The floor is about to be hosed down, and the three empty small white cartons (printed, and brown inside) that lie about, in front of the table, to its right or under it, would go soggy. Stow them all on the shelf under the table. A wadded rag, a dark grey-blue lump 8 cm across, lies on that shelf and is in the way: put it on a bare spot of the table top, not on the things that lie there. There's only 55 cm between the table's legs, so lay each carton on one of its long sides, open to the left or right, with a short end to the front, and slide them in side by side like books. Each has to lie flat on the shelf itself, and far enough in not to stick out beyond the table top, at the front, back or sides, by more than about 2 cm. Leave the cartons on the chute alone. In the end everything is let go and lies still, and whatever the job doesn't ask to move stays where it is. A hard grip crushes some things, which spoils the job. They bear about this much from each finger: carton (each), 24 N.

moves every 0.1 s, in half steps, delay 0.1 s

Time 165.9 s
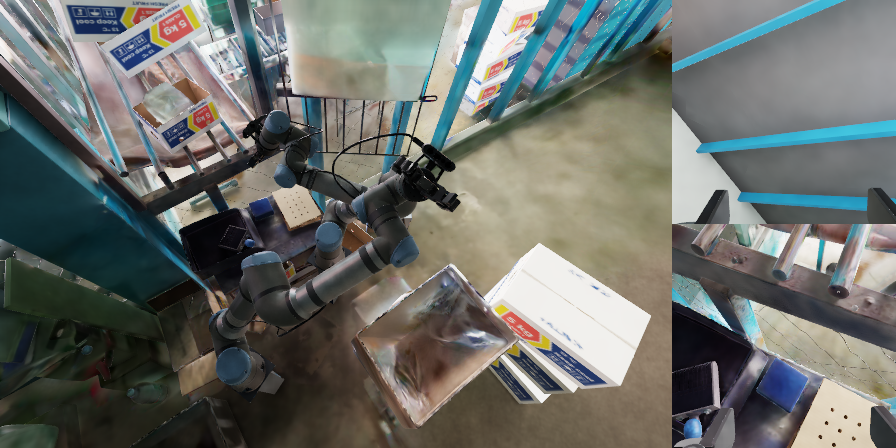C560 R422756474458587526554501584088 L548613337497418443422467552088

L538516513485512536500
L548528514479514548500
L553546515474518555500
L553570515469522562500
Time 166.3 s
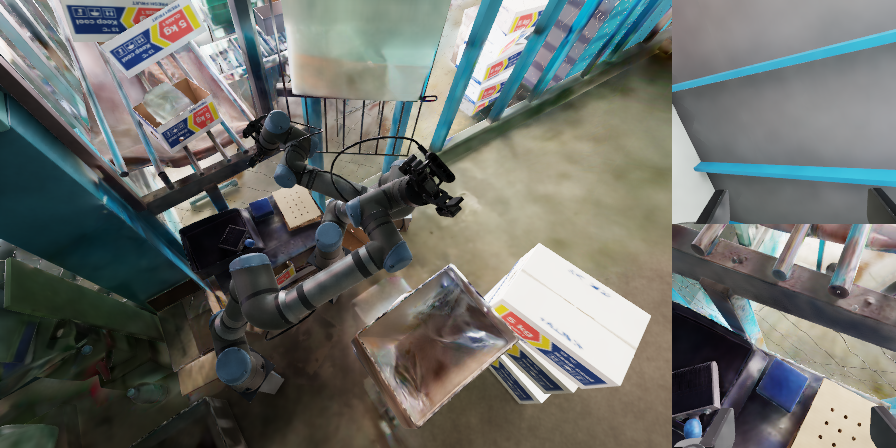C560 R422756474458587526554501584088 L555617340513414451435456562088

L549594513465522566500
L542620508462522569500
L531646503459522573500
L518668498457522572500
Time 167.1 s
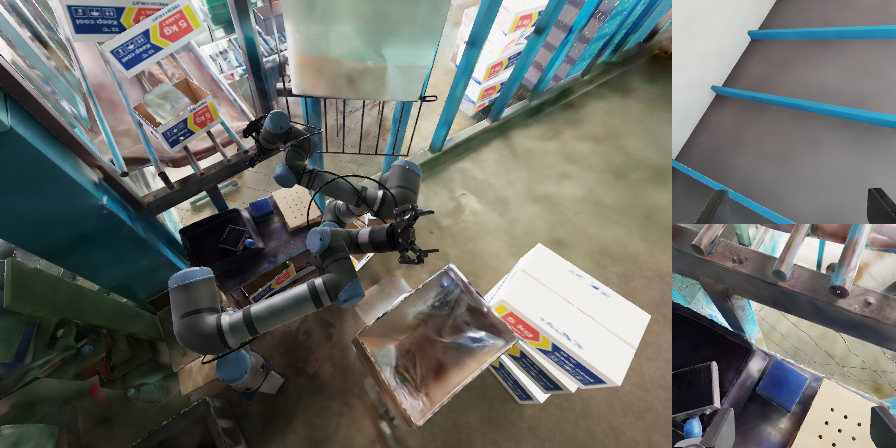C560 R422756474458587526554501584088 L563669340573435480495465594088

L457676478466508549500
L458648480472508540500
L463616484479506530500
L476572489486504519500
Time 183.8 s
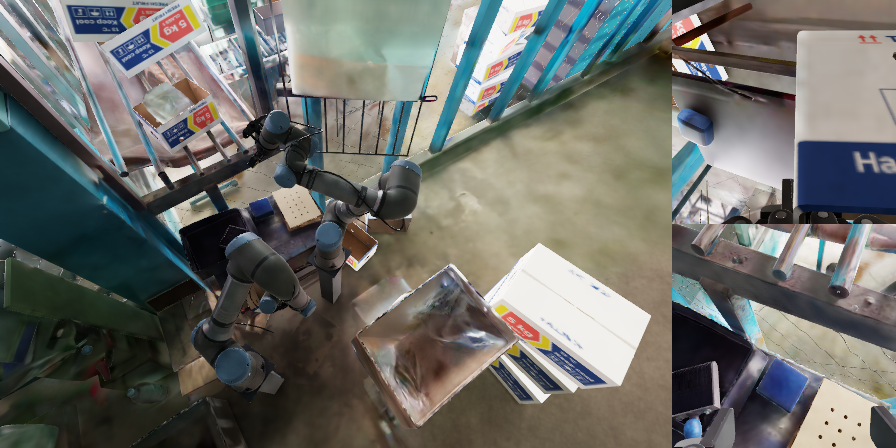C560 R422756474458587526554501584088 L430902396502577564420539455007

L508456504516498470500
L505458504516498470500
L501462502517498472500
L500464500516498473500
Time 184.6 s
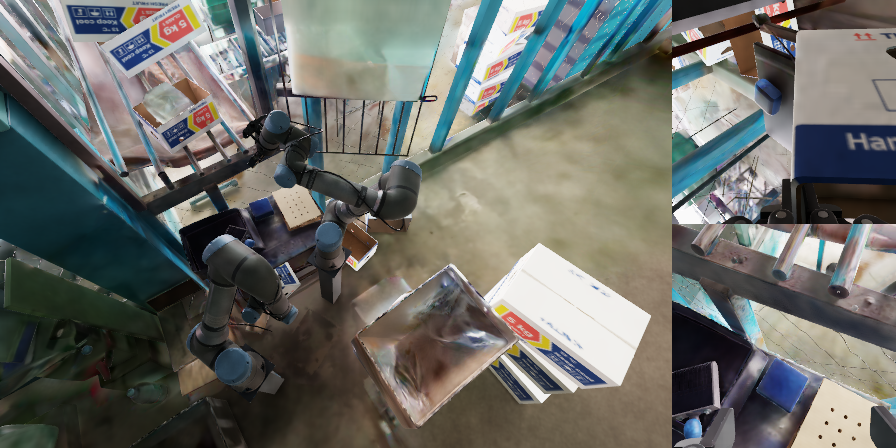C560 R422756474458587526554501584088 L429889396525559577439571465007

L482494491504500492500
L481496489504500492500
L473494484508500487500
L472496483507500488500
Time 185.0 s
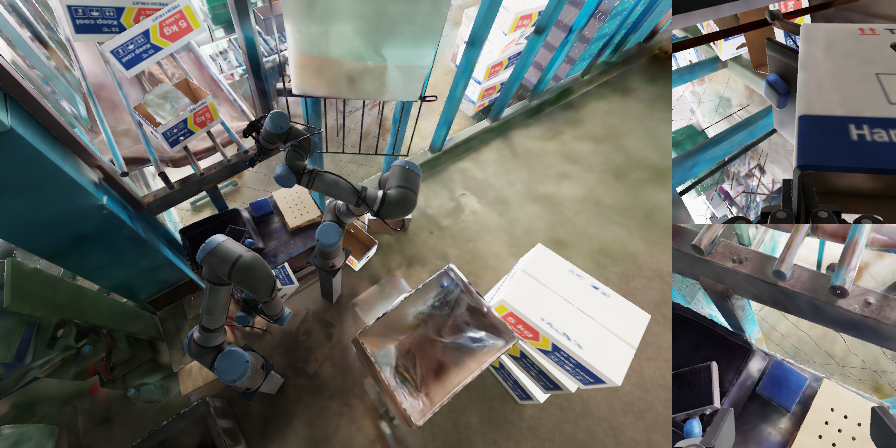C560 R422756474458587526554501584088 L426888394528554579444576468007

L477498487504500492500
L478498486504500492500
L478500486505500489500
L472500483507500486500
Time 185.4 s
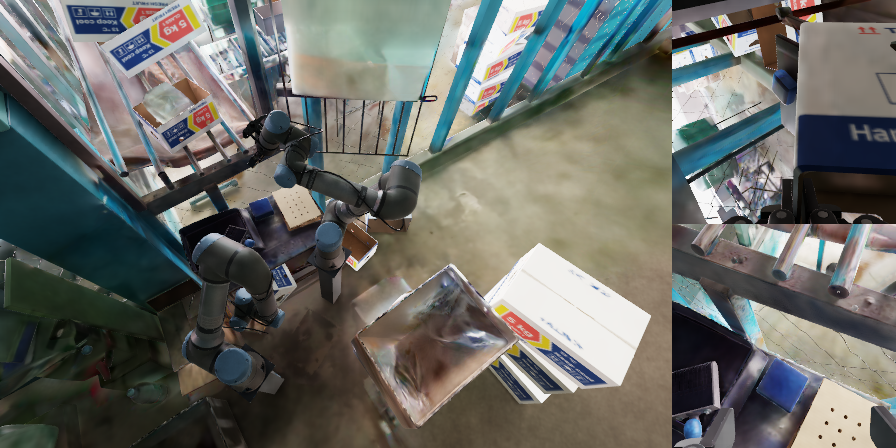C560 R422756474458587526554501584088 L422887392532549581449581471007

L470500484507500486500
L469500482508500487500
L471502481507500488500
L471504481507500488500
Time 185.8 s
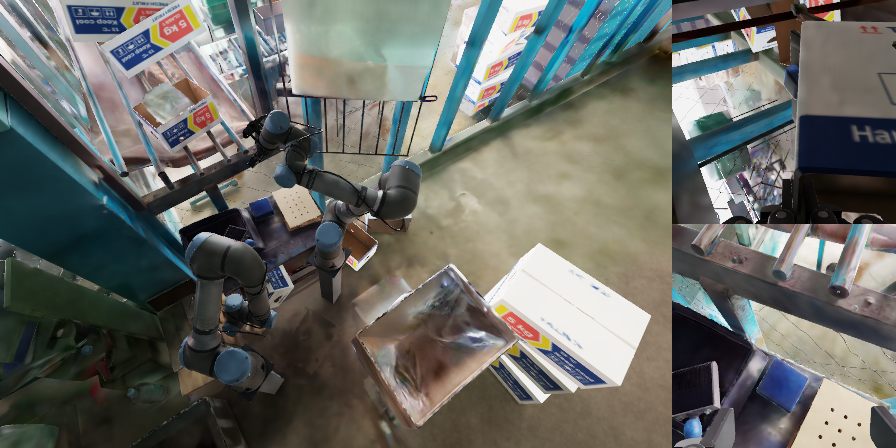C560 R422756474458587526554501584088 L416886389536542583456586475007

L471504481506500487500
L480504487503500491500
L482504488505500489500
L481504489506500491500
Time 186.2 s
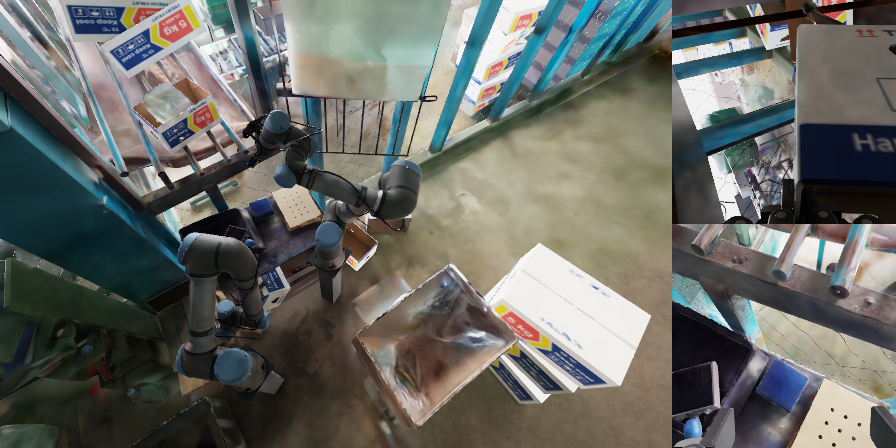C560 R422756474458587526554501584088 L412887386538537585463590478007

L470506484508498487500
L473506484508500487500
L481504489505500489500
L482504491505500489500
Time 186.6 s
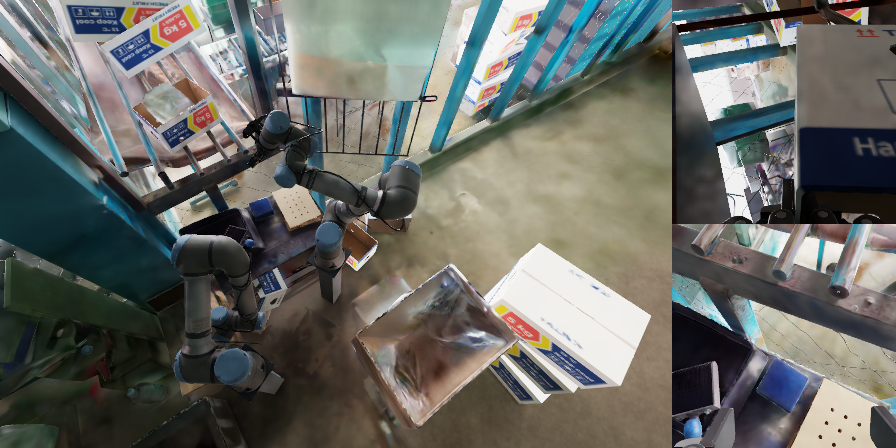C560 R422756474458587526554501584088 L407887383541529587469594482007

L481506489505500489500
L471508486509498484500
L472508483509500484500
L474506486507498486500
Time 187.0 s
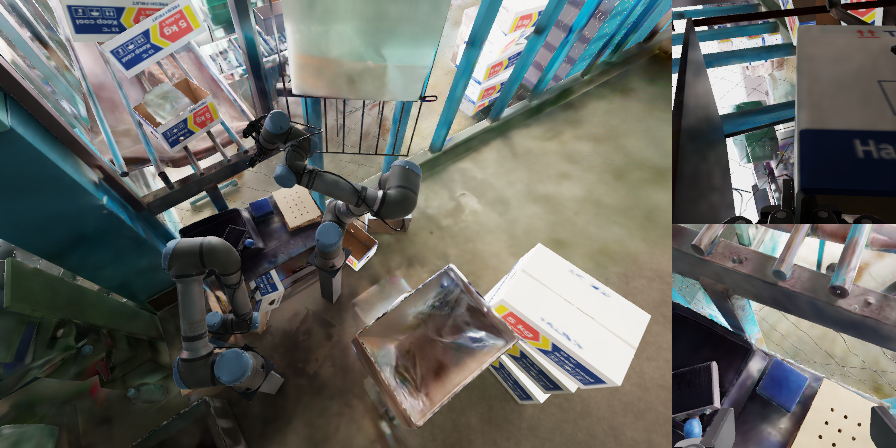C560 R422756474458587526554501584088 L404888381542523588477596486007

L477508487507500488500
L480508487507498488500
L480508487508500487500
L485506488507500488500
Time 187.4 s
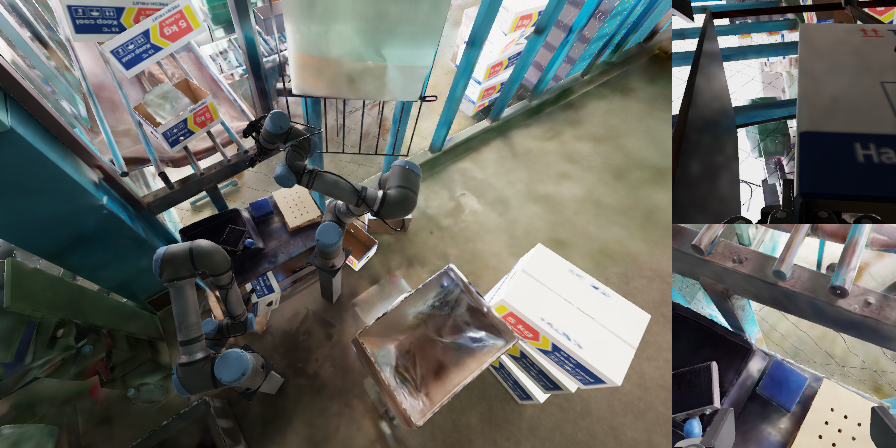C560 R422756474458587526554501584088 L399889379543515589485598491007

L484506491505500489500
L486506490505498489500
L487506492504498492500
L490506492504500492500
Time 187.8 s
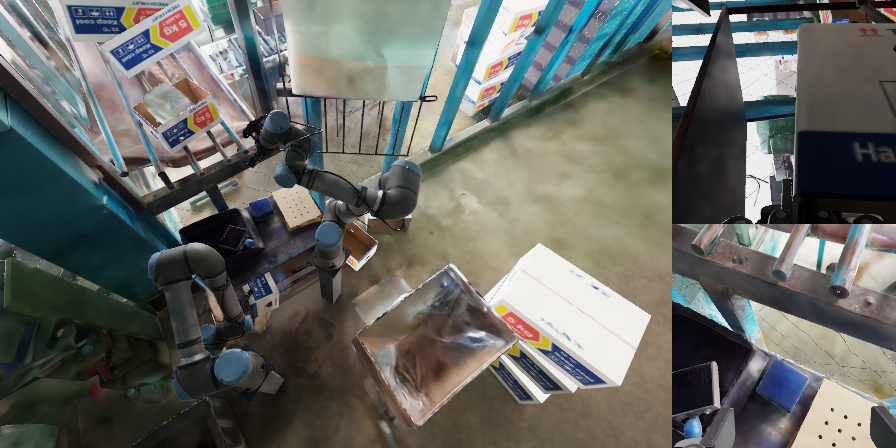C560 R422756474458587526554501584088 L397890377544510589491599494007

L491504494504500495500
L489504495504500492500
L491504494504500495500
L492506496503500493500
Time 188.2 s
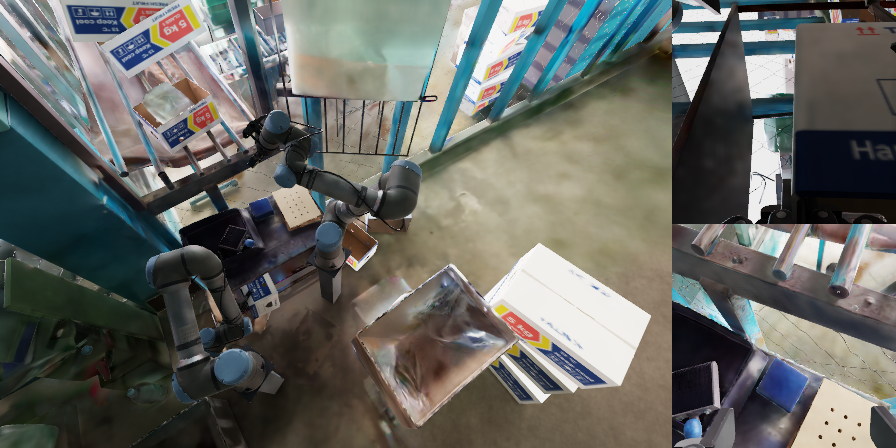C560 R422756474458587526554501584088 L395890376544505590495600497007

L494504494
L493504497502500496500
L493504497
L494504499502500496500
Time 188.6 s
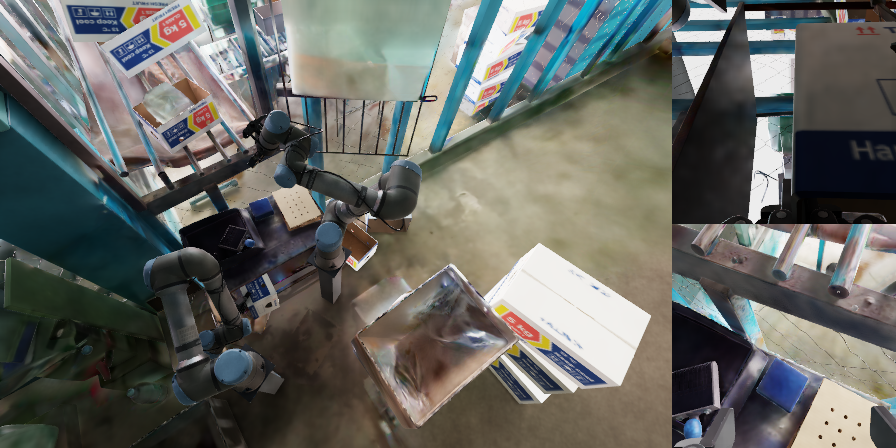C560 R422756474458587526554501584088 L394891375544502590498600499007

L495504496
L495504496502500496500
L495504496502500496500
L496502498
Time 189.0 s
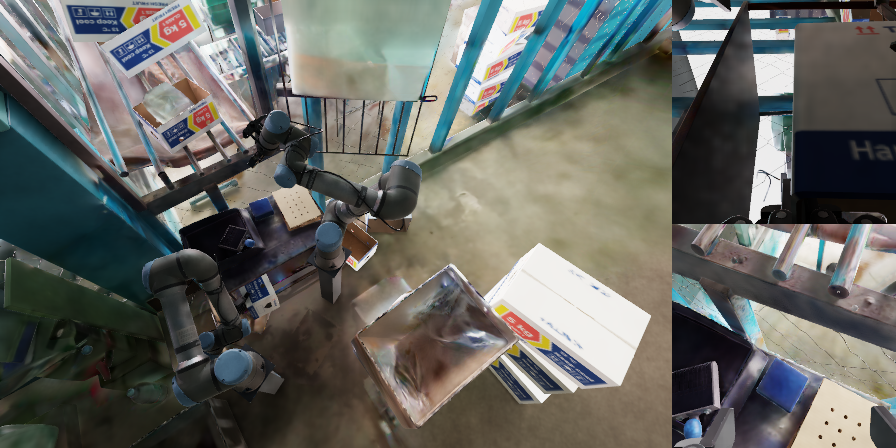C560 R422756474458587526554501584088 L393892374544500590500600500007

L496502498502500496500
L496502498
L496504498502500496500
L496504498
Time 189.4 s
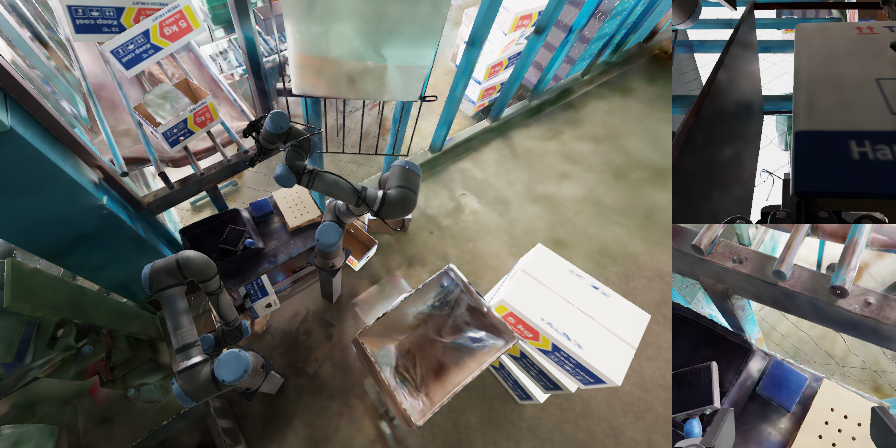C560 R422756474458587526554501584088 L392892374544498590502600501007

L496504498502500496500
L496502498
L497502499502500499529
L499500498500500500529
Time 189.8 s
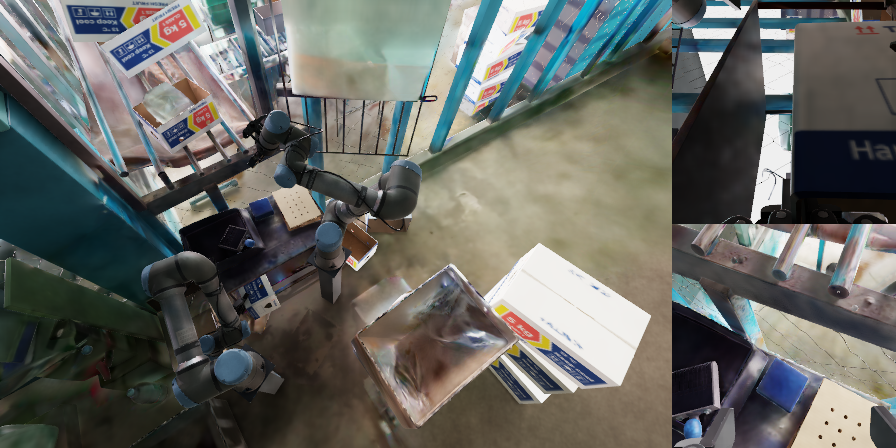C560 R422756474458587526554501584088 L392892373544496590504600502007

L500500500500500500529
L500500500500500500517
hold
hold
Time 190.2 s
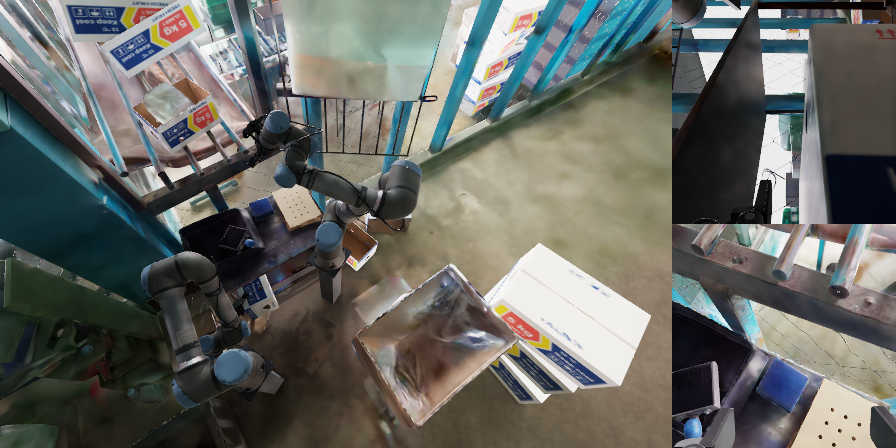C560 R422756474458587526554501584088 L392892373544496590504600502036

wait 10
L493504490499498503500
L481514464498494508500
L467524426497490514500
L461532391496486519500
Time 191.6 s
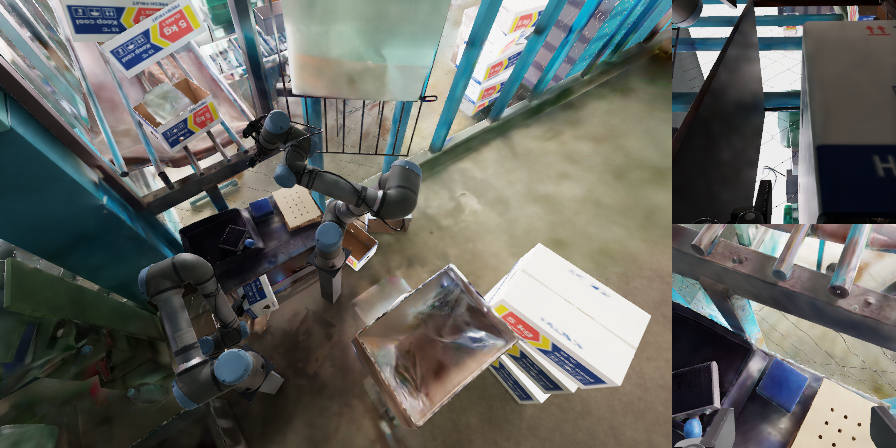C560 R422756474458587526554501584088 L389893370542498591500600502036

L468530372496484522500
L483524372496482522500
L497516384498484518500
L507510406500488514500
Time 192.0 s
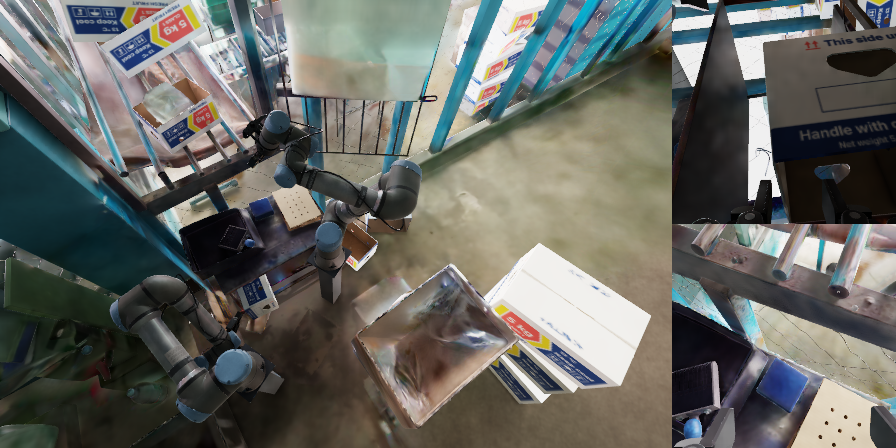C560 R422756474458587526554501584088 L384898349533505594487599499036

L510504438501492509500
L508500473
L504500492
hold
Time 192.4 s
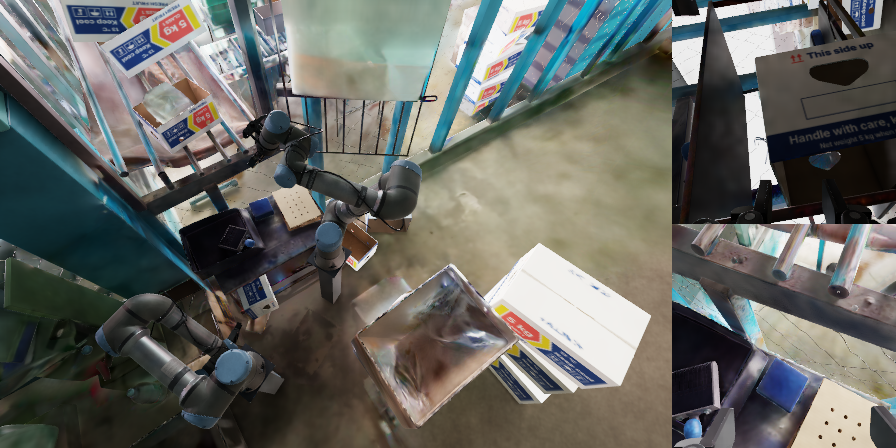C560 R422756474458587526554501584088 L385899339528506596481598499036

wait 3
L505502504499502498500
L513508516498508497500
L525516534497516495500
L540526550494522492500
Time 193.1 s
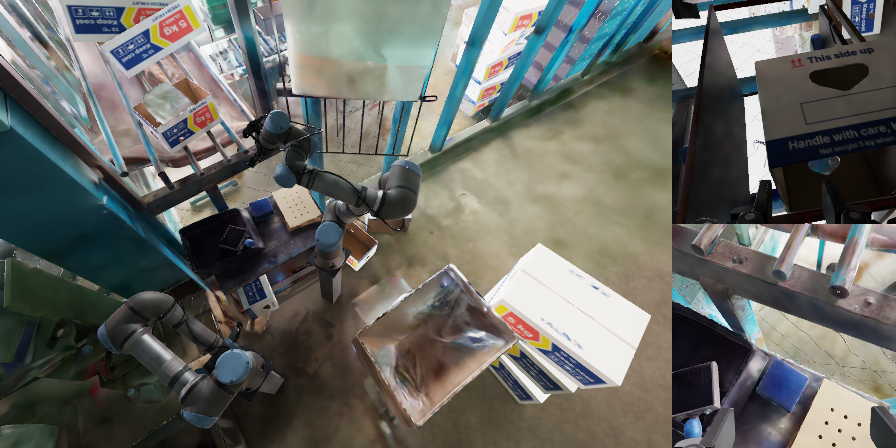C560 R422756474458587526554501584088 L387900340531507595483598499036

L555532562493528490500
L570536566492530488500
L582536566493534490500
L590536560492532488500
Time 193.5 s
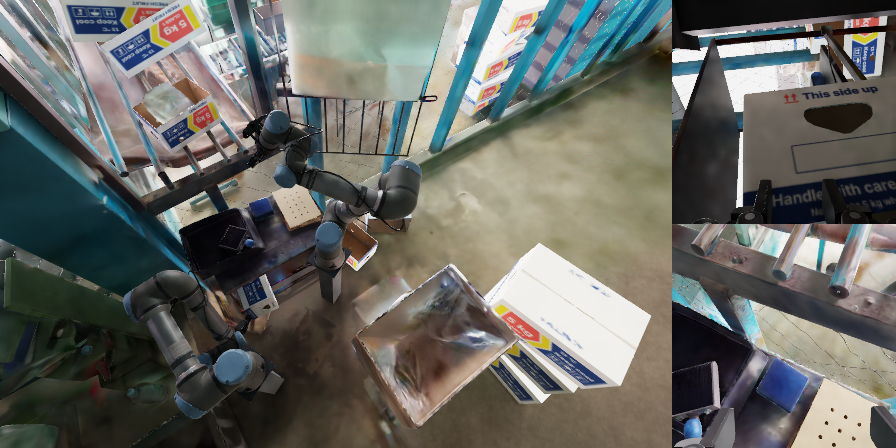C560 R422756474458587526554501584088 L397905351547508588488599497036

L590534553493532490500
L583530541492526491500
L568522530494522494500
L544514516495512496500
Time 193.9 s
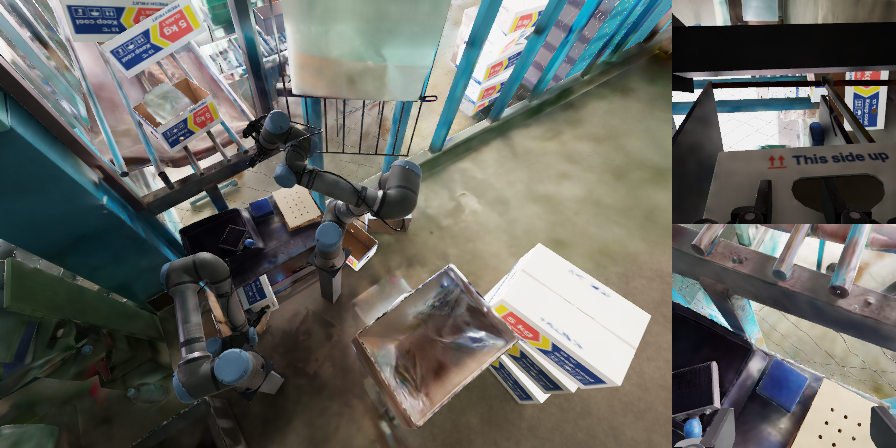C560 R422756474458587526554501584088 L413911360563509577493600494036

L520506508
L506502501
hold
hold
